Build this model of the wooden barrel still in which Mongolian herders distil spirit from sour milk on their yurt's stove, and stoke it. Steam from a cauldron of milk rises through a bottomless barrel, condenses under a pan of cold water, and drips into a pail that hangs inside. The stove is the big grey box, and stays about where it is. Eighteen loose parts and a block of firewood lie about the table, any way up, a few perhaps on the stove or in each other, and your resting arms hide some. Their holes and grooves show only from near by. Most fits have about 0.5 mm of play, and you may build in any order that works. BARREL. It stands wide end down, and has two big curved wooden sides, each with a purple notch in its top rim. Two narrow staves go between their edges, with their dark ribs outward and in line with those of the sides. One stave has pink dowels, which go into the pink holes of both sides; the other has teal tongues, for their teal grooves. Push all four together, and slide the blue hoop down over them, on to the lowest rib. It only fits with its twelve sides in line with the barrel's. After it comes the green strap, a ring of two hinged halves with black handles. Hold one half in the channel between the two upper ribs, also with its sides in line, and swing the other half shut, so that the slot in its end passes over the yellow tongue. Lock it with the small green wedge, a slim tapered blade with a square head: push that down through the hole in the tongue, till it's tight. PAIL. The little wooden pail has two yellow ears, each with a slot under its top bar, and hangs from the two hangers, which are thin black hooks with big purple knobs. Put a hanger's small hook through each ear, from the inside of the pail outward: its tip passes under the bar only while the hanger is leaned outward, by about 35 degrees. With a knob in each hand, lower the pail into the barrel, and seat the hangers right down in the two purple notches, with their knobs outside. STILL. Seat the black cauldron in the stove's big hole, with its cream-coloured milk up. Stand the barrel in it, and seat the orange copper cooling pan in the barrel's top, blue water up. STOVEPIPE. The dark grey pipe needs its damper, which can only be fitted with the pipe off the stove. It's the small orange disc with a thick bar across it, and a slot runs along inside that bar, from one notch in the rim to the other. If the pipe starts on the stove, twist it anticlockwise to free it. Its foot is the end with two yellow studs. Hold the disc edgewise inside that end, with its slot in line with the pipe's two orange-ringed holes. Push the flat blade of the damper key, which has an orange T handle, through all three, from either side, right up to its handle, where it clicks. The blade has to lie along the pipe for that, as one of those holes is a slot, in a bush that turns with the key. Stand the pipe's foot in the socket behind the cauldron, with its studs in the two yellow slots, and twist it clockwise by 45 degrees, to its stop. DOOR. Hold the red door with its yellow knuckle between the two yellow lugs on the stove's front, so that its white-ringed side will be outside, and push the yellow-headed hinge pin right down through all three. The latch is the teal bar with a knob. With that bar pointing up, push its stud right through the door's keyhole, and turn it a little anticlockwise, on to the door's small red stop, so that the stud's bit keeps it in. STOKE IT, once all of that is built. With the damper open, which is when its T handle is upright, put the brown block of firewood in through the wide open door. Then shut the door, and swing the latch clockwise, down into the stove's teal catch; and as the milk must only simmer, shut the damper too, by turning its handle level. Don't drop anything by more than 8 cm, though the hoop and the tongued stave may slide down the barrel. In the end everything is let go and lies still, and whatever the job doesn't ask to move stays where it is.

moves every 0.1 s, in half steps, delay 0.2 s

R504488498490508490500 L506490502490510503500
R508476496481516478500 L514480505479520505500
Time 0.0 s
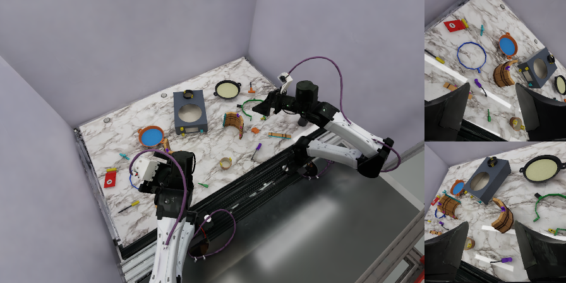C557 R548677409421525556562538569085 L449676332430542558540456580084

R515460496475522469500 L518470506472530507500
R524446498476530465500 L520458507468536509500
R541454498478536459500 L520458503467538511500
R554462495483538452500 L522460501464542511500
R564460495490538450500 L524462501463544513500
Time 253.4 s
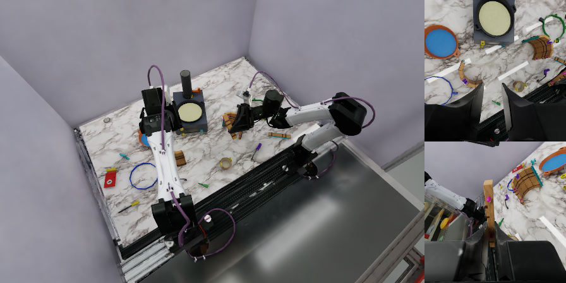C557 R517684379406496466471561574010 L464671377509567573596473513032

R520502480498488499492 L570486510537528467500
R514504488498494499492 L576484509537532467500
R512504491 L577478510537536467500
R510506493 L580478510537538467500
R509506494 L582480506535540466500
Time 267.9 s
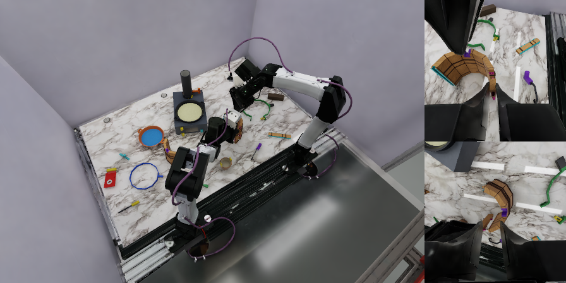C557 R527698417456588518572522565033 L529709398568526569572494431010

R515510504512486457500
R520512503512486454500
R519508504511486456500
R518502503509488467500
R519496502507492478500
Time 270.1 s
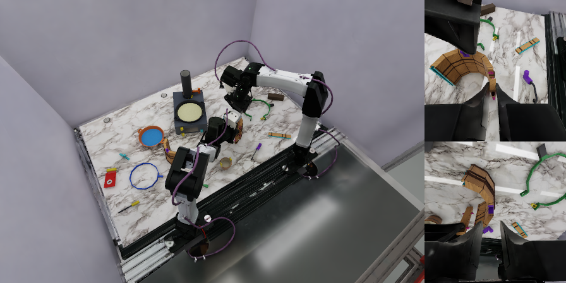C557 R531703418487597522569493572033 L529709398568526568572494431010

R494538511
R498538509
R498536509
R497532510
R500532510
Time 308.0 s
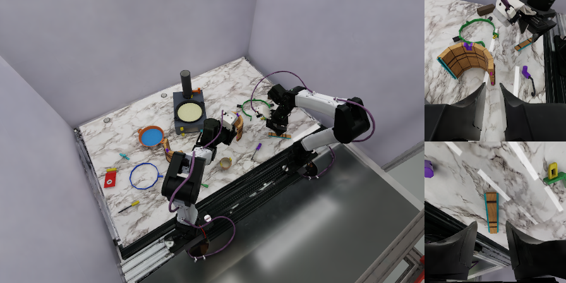C557 R579726408481598503516500599052 L525707394569525568571494430024

hold
R500510500
R498520499
R496530499
R493534500
R492526504
R491518506
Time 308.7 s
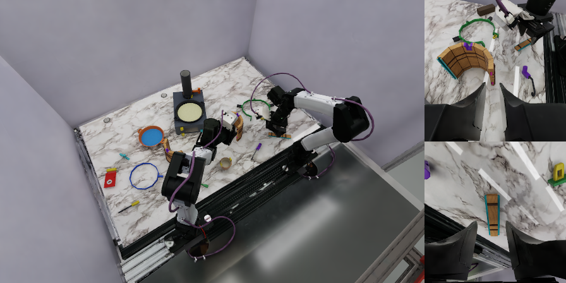C557 R580729407481598502516501599052 L525707394569525568571494430024

R491512506
R490510503
R493512500
R494512498
R494512498
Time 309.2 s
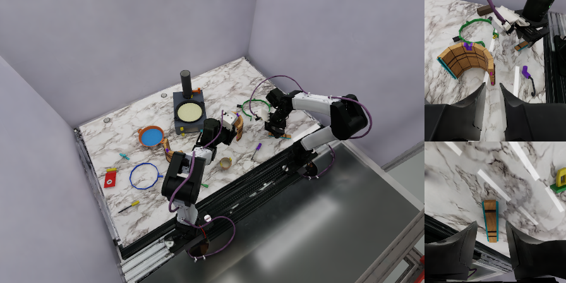C557 R579732408481598502515501599052 L525707394569525568571494430024

R494512498
R494512498
R496512499
R496514499
R494512498
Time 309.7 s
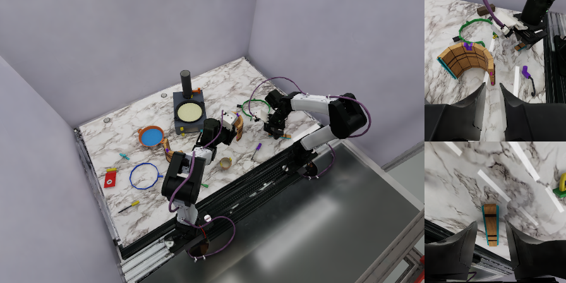C557 R578734408481598502515501599052 L525707394569525568571494430024

R494510498
R496504499
R496502499
hold
hold
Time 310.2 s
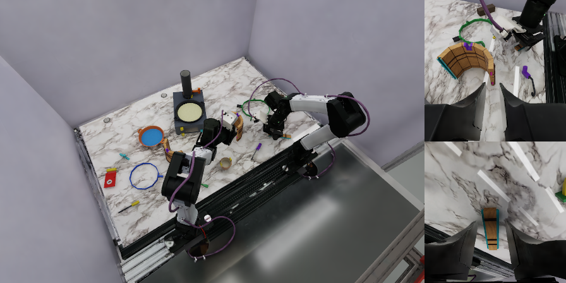C557 R578736408480598502515501599052 L525707394569525568571494430024

hold
hold
hold
R504500501
R504500501
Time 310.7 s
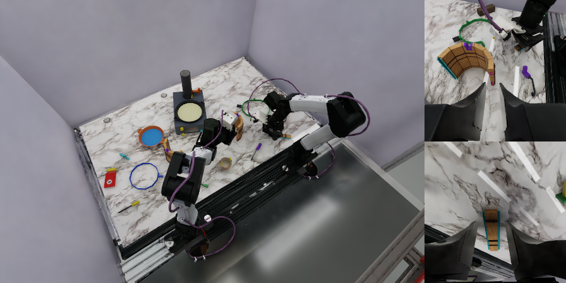C557 R577736408480598502516501599052 L525707394569525568571494430024

hold
R502502501
R502502501
R500502500500498500463
R500502500500498500463
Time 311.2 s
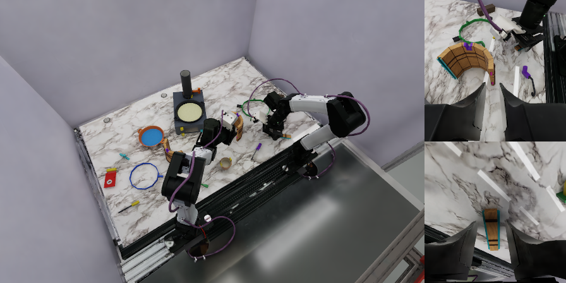C557 R578736408481598503517501599052 L525707394569525568571494430024

R500502500500498500472
R500502500500498500489
R500502500500498500489
R500502500500498500489
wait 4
R494478498 L471492496494490501500
R489452494499498502490 L440486493490478503500
R485440494 L428484489488474503500
R462428487494500508490 L420490483484472505500
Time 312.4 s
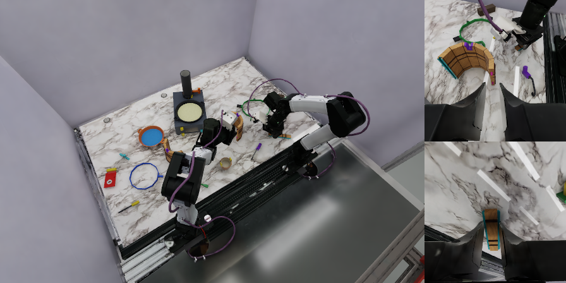C557 R577736407481598503516500599027 L523706395568525569572494431024

R441428479493504512490 L424508478476472505500
R426432465486506515490 L422522474471470506500
R419436458482508517490 L419524472468468506500
R416436455480510517490 L417520471469468505500
R416440455476512515490 L416516472469468505500
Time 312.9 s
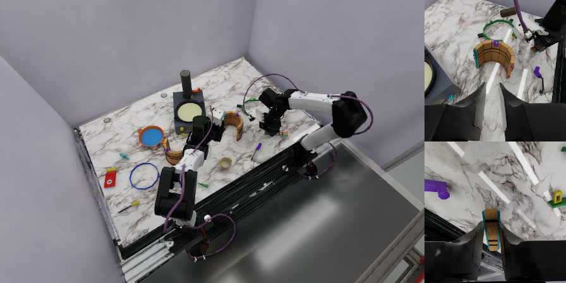C557 R570728405478598500511503599027 L509699394554528579584494445024

R415440454475512514490 L416512475470468503500
R415440454475512514490 L418506476470468503500
R413438453475510514490 L420494480474470501500
R413436453473510513490 L419486485479470502500
R413436453473510513490 L420484483479470502500
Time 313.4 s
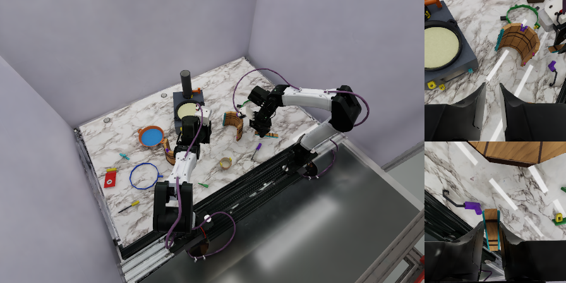C557 R554720398472595490510513599027 L492700390537541584593490464024

R414436451473508510490 L422486482479470502500
R415436450471508509490 L422486482476470502500
R415434450471506509490 L420484480477470501500
R417434451470506507490 L421484479477470501500
R418434449471506506490 L421488476477470501500
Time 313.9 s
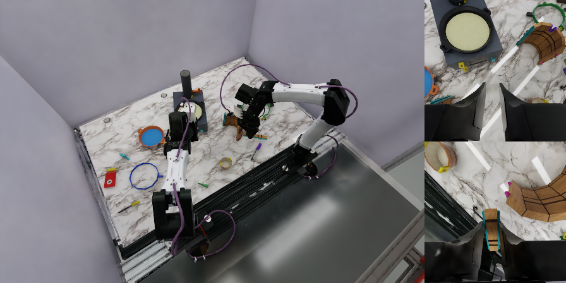C557 R538713391468592480509525596027 L476696389519550585598490483024

R419432448469506505490 L422490477476470499500
R419432448468504503490 L422488477476470499500
R422432447467504501490 L468482469481486506510
R422432447467502501490 L517480458482502511510
R425432444467502498490 L557478447484516518507
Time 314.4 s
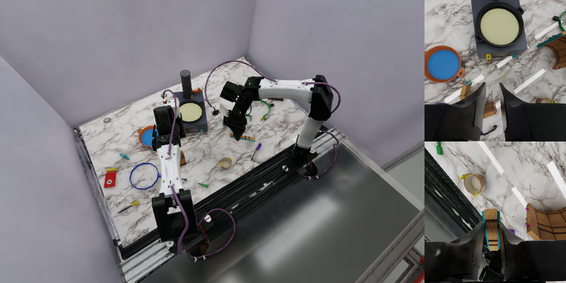C557 R522705385466588468508537593027 L460690386503556582600491503025

R452442454474502498490 L571462438489526524500
R479454467478504499490 L565452436493528530500
R502464477484504498490 L550460440493526530500
R505466484487504500490 L548474439492528534500
R502466487490504503490 L552484437489530539500
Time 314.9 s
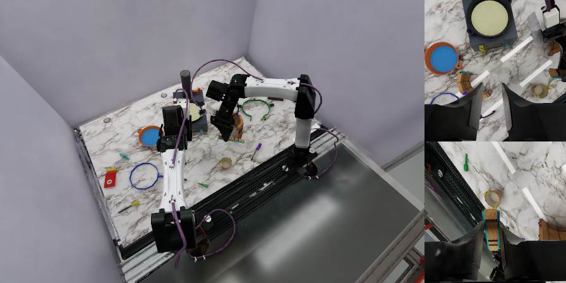C557 R510700379467585458508547588027 L470684377505560580600501493033

R498466489490504503490 L556492437488532543500
R499468492492504504490 L556496442490534547500
R496472495496502505490 L549504451491532548500
R500484497 L544508458493530550500
R502490501 L542514464493528552500
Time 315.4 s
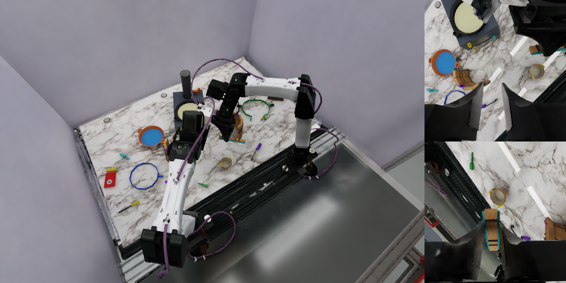C557 R511698377467583455509551586027 L483680367510563577594520471033

R502492501 L539520467493526552500
R500494503 L539524471495526554500
R500494503 L537530477497524555500
R500496503 L537536480497524558500
L537540480499524559500
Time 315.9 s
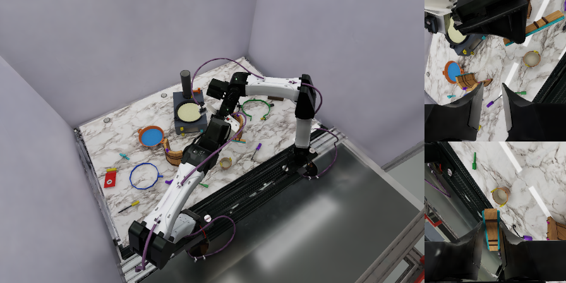C557 R511697377467582454510551585027 L496680360511565575577543452033

L535540476500524560500
R499504502 L533536475506524559500
R499504502 L531528471509524559500
R499504502 L533524469514524558500
R498504503 L534516468518524556500
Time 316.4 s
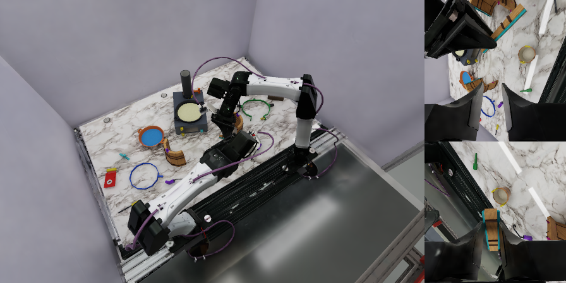C557 R511696377466582454509551585027 L507683356509565576555560442033

R498504503 L534514468521524555500
R499504502 L536512472524524555500
R499504502 L539510474525524553500
R499504502 L545510483526524552500
R499504502 L550510490527526550500
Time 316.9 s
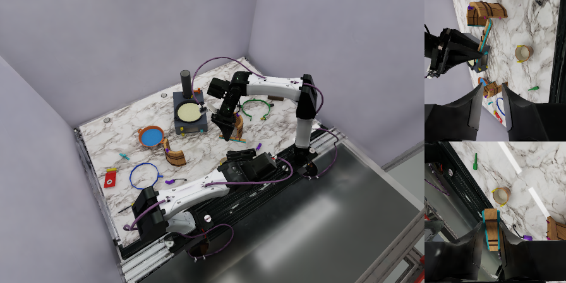C557 R511696377466582454509551585027 L518685349509559580524577441033

R499504502 L549518521524522545500
R499504502 L547524545519520542500
R499504502 L539524554514516535500
L525520561511510526500
L514518555507506518500
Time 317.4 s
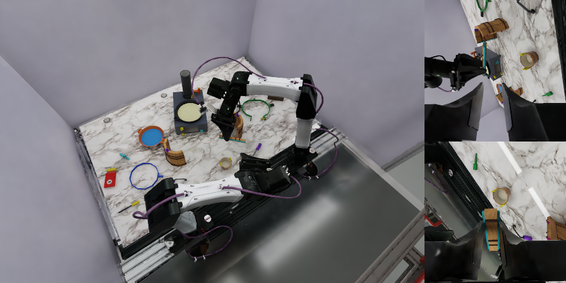C557 R511696377466582454509551585027 L529688349511551585494586449033

L507520550502504514500
L507524540499506512500
L507526530496506512500
L508524523496506509500
L506526519496504509500
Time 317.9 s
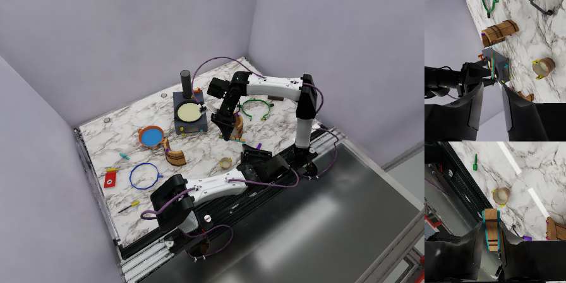C557 R511696377465582455509551586027 L531689359510548587489588453033

L506526519496504509500
L504526518496504509500
L503524520496502509500
L502522514496502509500
L504522508496502509500
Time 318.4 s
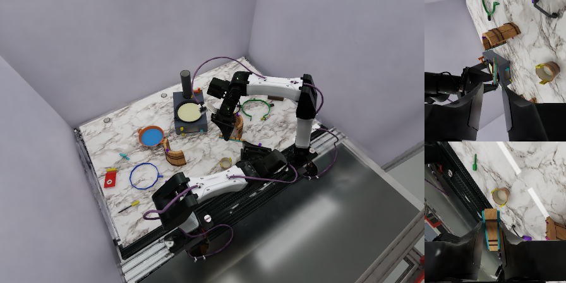C557 R511696377465582455509551586027 L532690363511549587488587453033

L505518504497504508500
L504516501497502508500
L503516502497502508500
L502516501497502508500
L502514501497502508500
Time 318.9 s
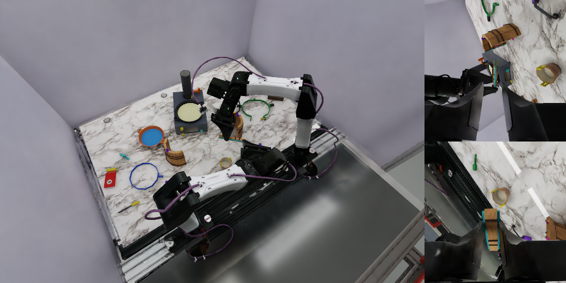C557 R511696377465582455509551586027 L532691364511549586488587452033

L500510500
L498506499
hold
hold
hold
